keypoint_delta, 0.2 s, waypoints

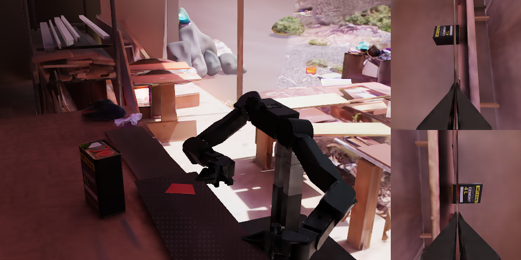R 10 775 1540, -76 0 -65, 1 -100 -1, 1. L 158 781 1138, -97 -2 24, -2 100 0, 1. Base. Camera 808, 0 34 94, 100 0 0

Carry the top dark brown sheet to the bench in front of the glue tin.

R504515496502495498502505498 L501515499498495492498505492 B500500500
